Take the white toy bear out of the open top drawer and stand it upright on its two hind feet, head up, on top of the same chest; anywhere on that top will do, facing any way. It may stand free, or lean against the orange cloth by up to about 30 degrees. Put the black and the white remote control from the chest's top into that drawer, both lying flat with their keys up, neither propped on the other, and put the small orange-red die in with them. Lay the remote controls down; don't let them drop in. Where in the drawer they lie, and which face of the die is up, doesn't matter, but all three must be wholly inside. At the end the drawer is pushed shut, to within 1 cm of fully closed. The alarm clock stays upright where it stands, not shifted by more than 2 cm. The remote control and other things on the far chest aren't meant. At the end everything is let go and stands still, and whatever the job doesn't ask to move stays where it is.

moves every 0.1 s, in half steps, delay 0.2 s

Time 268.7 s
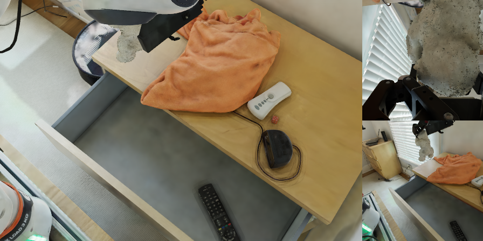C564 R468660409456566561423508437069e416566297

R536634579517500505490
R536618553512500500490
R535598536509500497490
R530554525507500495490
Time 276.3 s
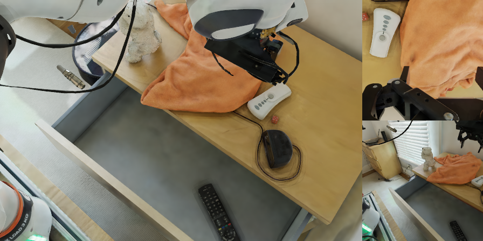C564 R544682381502597524417488555088e442578318

R620562473460544510500
R614554474465538506500
R606546473469532505500
R574528480475522502500
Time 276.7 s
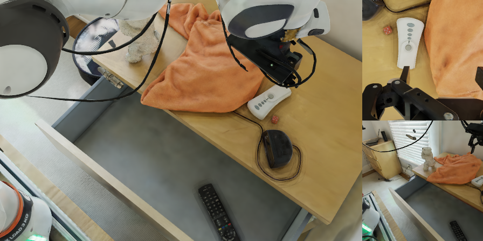C564 R559691378501599510431493572088e452588326

R547510483482514501500
R524496488486508502500
R510488489488506502500
R504486487488504502500
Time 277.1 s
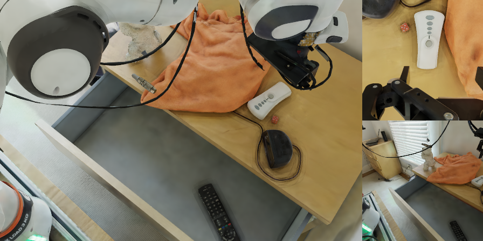C564 R567696377500600505437496577088e459598331

R505488485488504500500
R504494487492504501500
R501498492494502499500
R499502496
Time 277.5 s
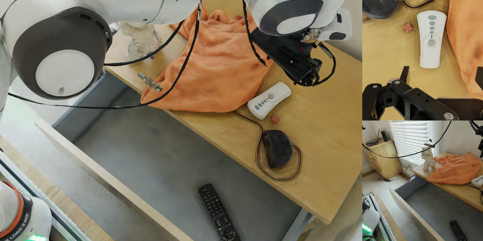C564 R568694376500600501438499578088e460599331

R498504500
R498502502
hold
hold
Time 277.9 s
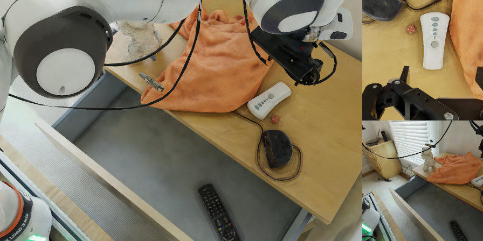C564 R568695375500600499438500579088e460599331

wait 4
R504522503
R507546505
R515584507502500500490
R522614512502500500490
R524624514504500501490
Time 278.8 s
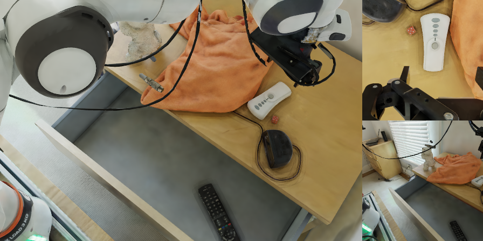C564 R568698375500600498438501579086e461602332

R524620516
R521600518506500499500
R517580517508500499500
R513560518510500500500
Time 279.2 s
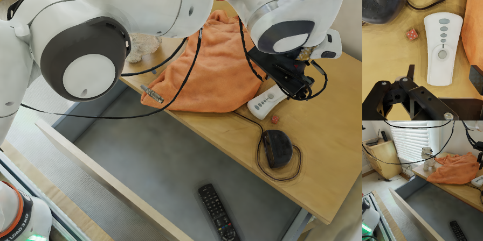C564 R570718374499600495438503578075e465609335

R511548518510500500500
R509540518510500500500
R508534515510500500500
R508530515510500500500
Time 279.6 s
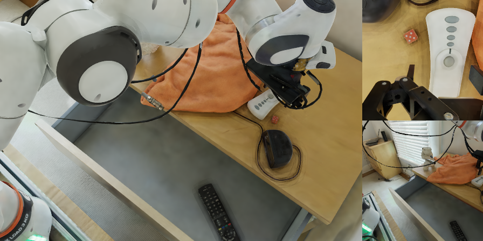C564 R570724374499600495438503578075e467614336

R508526515510500500500
R508520515510500500500
R505514517510500500500
R505510517510500500500
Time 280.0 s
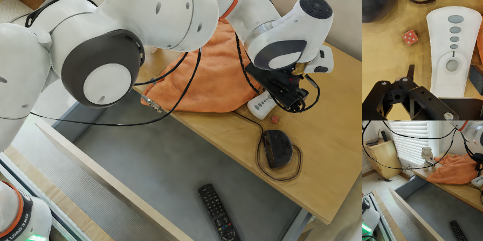C564 R571727374500600496438503578075e468615336

R503508517510500500500
R503508517510500500500
R503508517510500500500
R502508511508500501500
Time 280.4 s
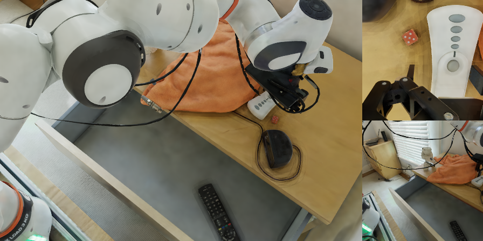C564 R571728375500600497438502579075e468616336

R503506507
R502504502
hold
hold
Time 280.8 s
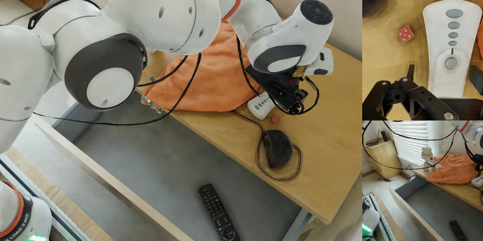C564 R571729376499600500438500579075e469616335

hold
hold
hold
hold
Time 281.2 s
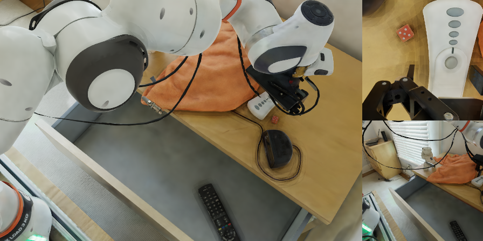C564 R571729376500600500438499579075e469616335

hold
hold
R498498500498500500460
R498498500498500500460
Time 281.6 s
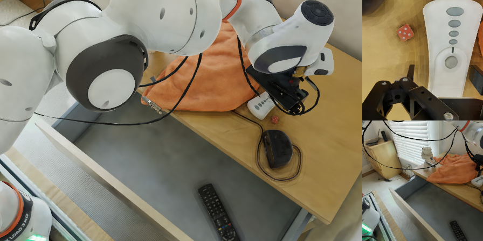C564 R571729377500600500438499579075e469616335

R498498500498500500460
R498498498498500500460
R500500498498500500460
R501500496498500500460
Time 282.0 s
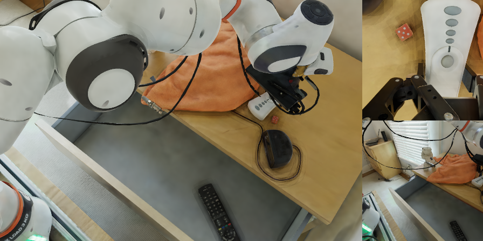C564 R571729377500600500438499578053e469616335

R501500496498500500460
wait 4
R501472496
R501444496
R484414489
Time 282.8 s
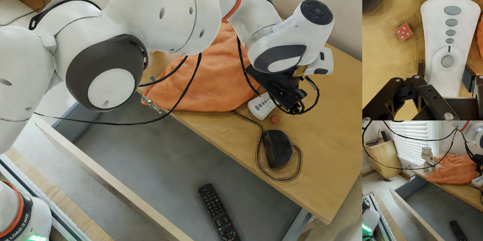C564 R571729377500600500438500578053e469616335

R466388482
R426390456
R390402429
R362426402
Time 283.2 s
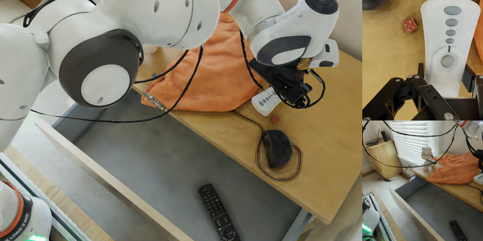C564 R572718376502600500437501578053e465609334

R348446390
R343464381
R341476379
R344490377
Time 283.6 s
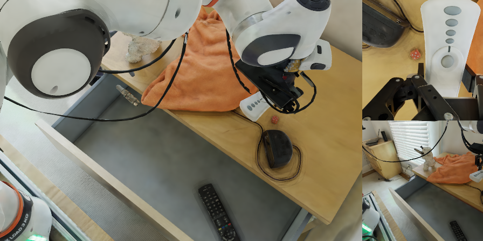C564 R556710361500600498439502579053e455592327

R346498377506496499490
R351512382506496499490
R355522385506494499490
R361540396504496499490
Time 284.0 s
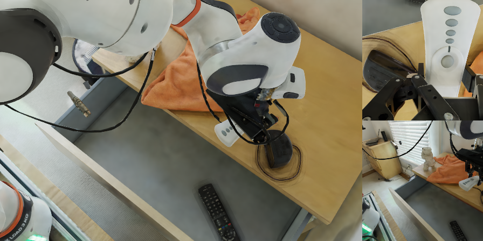C564 R541712345499600498440501580053e447582320

R368554403505498497490
R377574421505504497490
R384590439505508497490
R398606469507514497490
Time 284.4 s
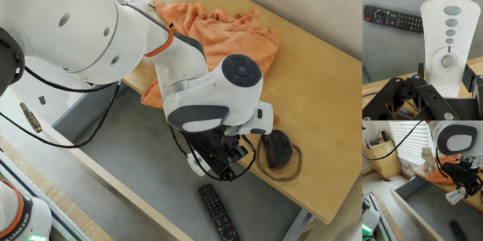C564 R525721330499600497440502580053e443577314

R410618493507516497490
R429632515505518497490
R443640527502520498490
R455646537500520498490
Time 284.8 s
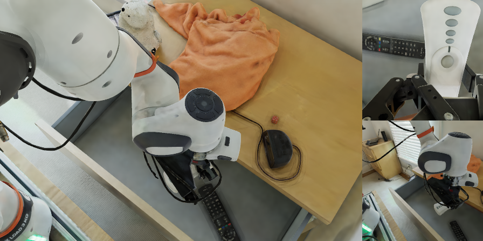C564 R511737327499600499447500585053e447581317

R467646543500520498490
R480644545502516498490
R489644545502514498490
R496628534502510498490
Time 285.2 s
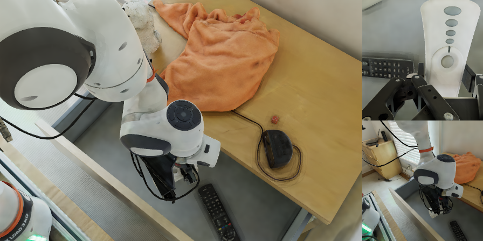C564 R504758333499600499454501589053e458593325

R502614525503508496490
R506590515503508496490
R509570510503508496490
R509550508503506496490
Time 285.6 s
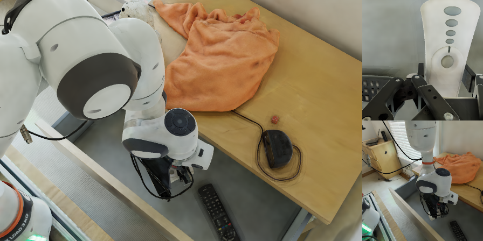C564 R502776336498600498456501590053e469608329

R507538507503506496490
R505526507503504496490
R503520507
R501508504
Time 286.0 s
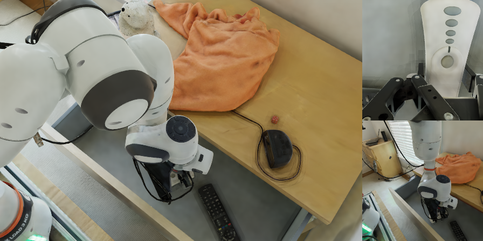C564 R503784337499600498457501590053e473616329

R501500504
R499500504
R499500504
R499500504
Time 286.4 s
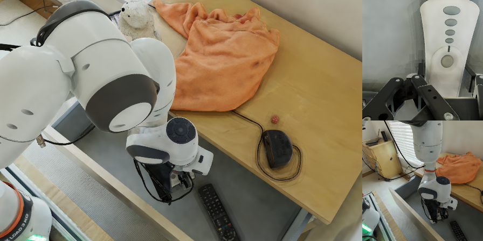C564 R503786337499600498457501590053e474618329

hold
hold
R496500501
R496500499
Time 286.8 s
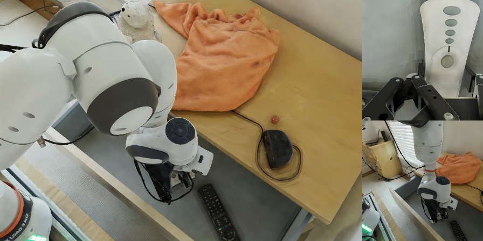C564 R504786337500600500459500591053e474618328

R494500499
R494500499
R494500499
R494500499
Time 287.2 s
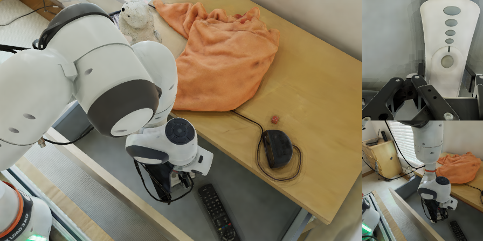C564 R504786337500600500459500591053e474618328

R494500499
R496500499
R496500499
R496500497
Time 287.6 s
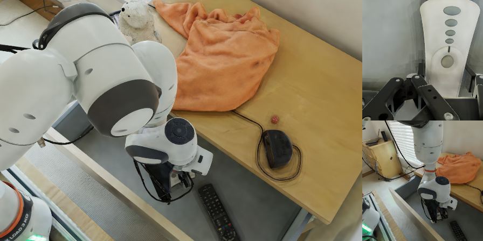C564 R504786337500600500459500591053e474618328

R496500497
hold
hold
hold
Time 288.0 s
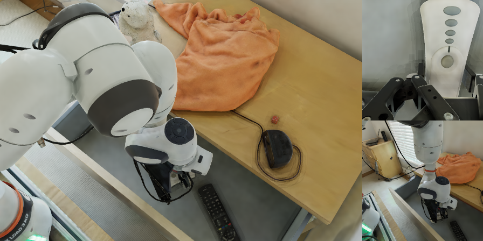C564 R504786338500600500459500591053e474618328

hold
hold
hold
hold
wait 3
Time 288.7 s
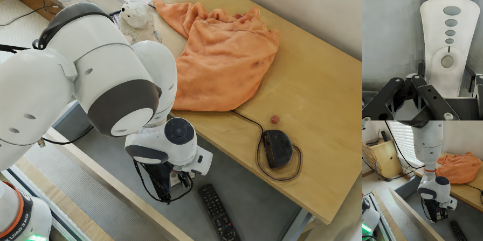C564 R504786337500600500459500591052e474618328

hold
hold
hold
hold
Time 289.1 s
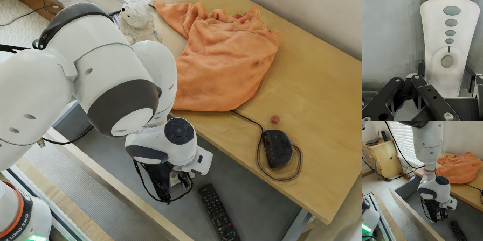C564 R504786337500600500459500591052e474619328

hold
R498500498500500500536
R498500498500500500536
R498500498500500500536
R504498501500500500528
R512492504502500498519
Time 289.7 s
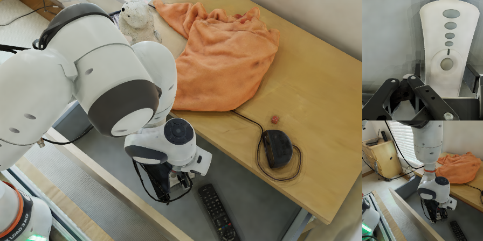C564 R502786337499600499459500591069e475619328

R513490504502500498510
R513490504
R512490504
R510492504
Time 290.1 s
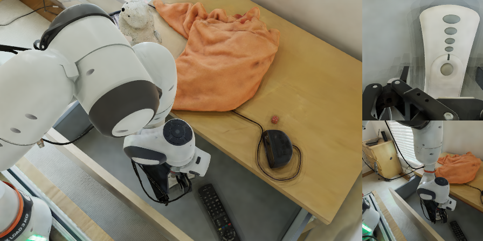C564 R502787337499600499458500591088e475619328

R506494501
R502496500
hold
hold
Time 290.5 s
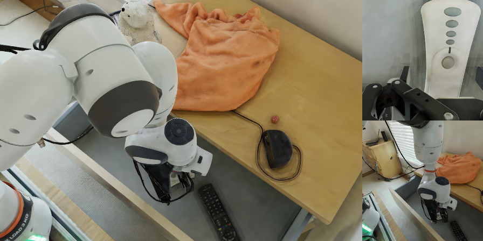C564 R504786337500600500459500591088e475619328

R496500501
R496474501
R496448501
R501408494500496502500
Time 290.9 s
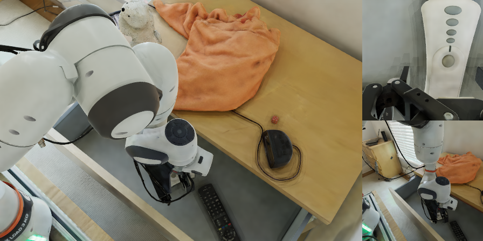C564 R504785337500600500459500591088e474617327

R504374487498494502500
R515352472498486502500
R522342465498476502500
R528342462497468504500
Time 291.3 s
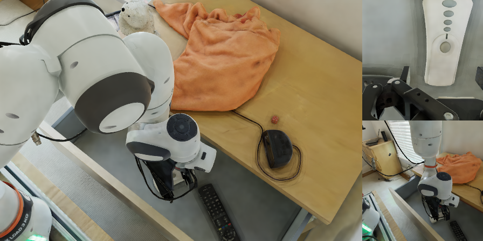C564 R507773337501600501457500590088e469607325

R533346459497462504500
R540352464495458503500
R543356473496456501500
R548362490496454501491
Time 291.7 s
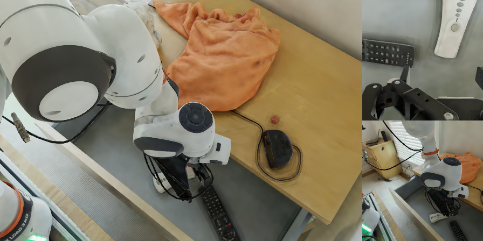C564 R516749332501600501440500580088e457589320

R554366503498454502491
R564374521498454502486
R578382533498454502493
R589396549496454501488
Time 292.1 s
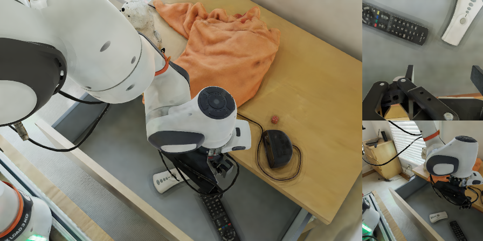C564 R523732332500600501425499566077e450581314

R598412559496456501494
R609432566494460501489
R616448574494464501494
R625466577494472501488
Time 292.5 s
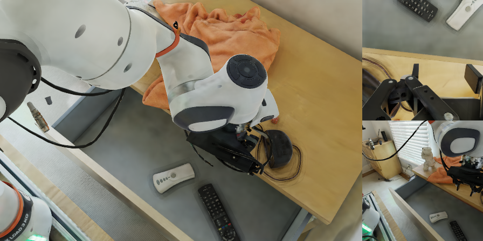C564 R536715340501600502412499548064e447579312

R633482580494480501494
R636486573493488503493
R639484567493494503500
R619482552493496503500
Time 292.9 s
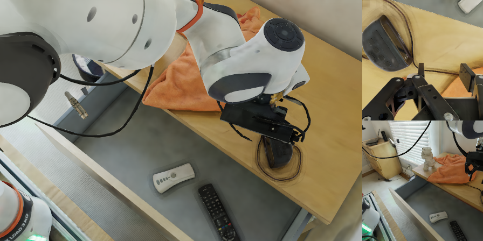C564 R551707351501600503407500537052e452583315

R601478539494498501500
R569492525494498501500
R544502515494500501500
R525514510494500501500
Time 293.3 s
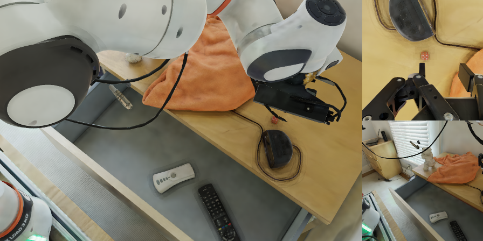C564 R565701357500600503407499536050e459590318

R515518507494500501500
R511518506494500501500
R511516506494500501500
R509514506494500501500
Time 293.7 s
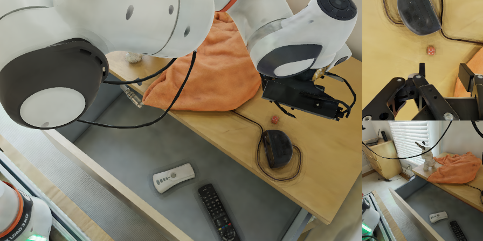C564 R567701358500600502407499536050e461592319

R508510503
R506504503
hold
hold
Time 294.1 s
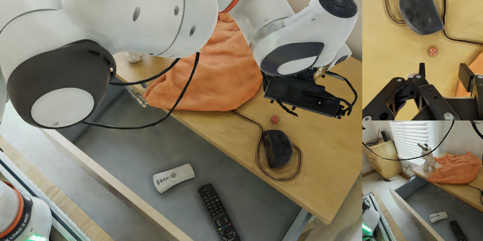C564 R568703358499600500406499535050e463594320

R496496499
R496498499
R496498497
R494498497
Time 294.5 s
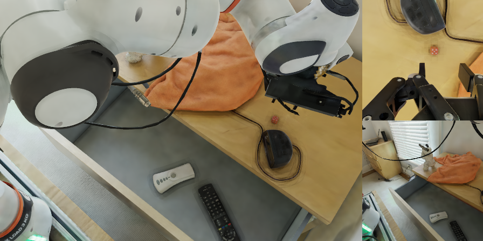C564 R569703359499600500407500536049e463595321

R496498497
R496498497
R496498497
R496498497
R496524499500500500495
R498550502500500500495
R499582504500500498491
R505606509500498498495
R509610510
R511602508
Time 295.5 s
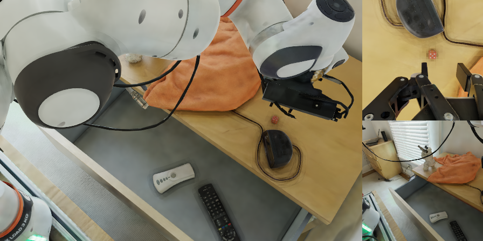C564 R567710358498600499407499535040e465597321

R513582506
R515564507505500495500
R515548507505500495500
R515540507505500495500
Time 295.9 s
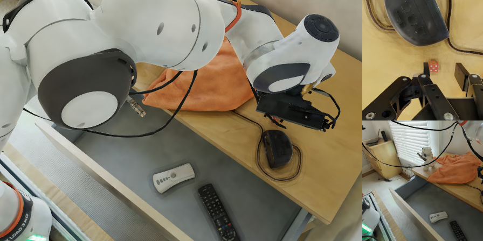C564 R566723358498600498406499535040e468602323

R513534508505500497500
R513532508
R513524508
R515518509505500495500
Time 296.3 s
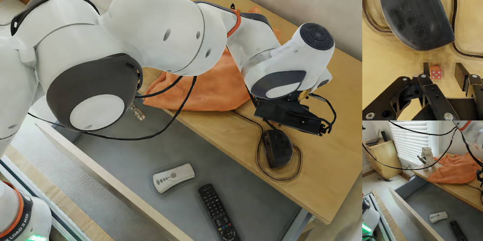C564 R566728358498600498406499535040e469604324

R515512509505500495500
R515510509505500497500
R513510508
R513510508
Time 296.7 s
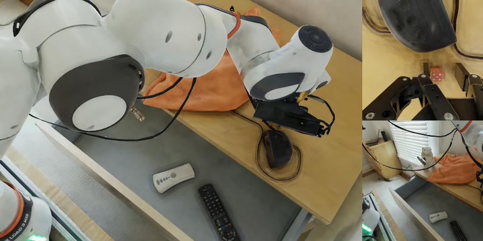C564 R566728358498600498406499535040e470605324

R513510508
R511508506
R507504505
R503502505
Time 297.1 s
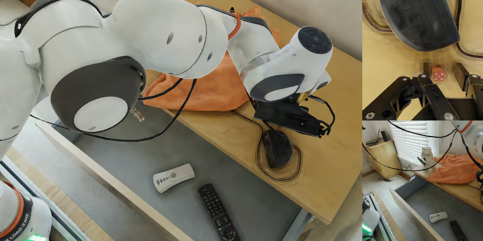C564 R568730359499600499406500535040e470606324

hold
hold
hold
hold
